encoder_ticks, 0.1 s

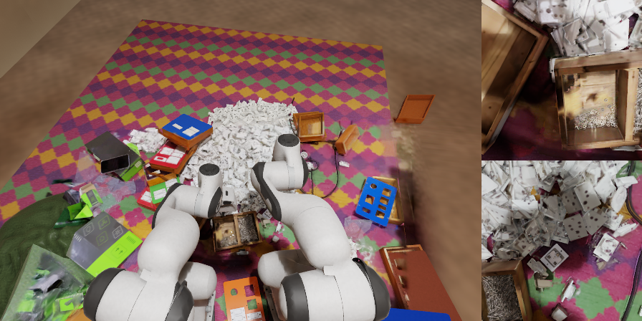R joints -1 -37 0 -158 0 120 45, 331 -198 314, -1 0 -100, -2 -100 0, 77. L joints -11 -33 -13 -167 -8 125 30, 265 84 231, -14 6 -99, -3 -100 -6, 78. Camera -188 -7 1265, 56 -4 -82, -9 -100 -1
2035,1624,2051,246,2052,3416,2563,77,1920,1670,1896,151,1955,3470,2388,78

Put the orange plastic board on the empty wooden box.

2035,1624,2051,246,2052,3416,2563,77,1860,1723,1830,123,1903,3508,2313,78
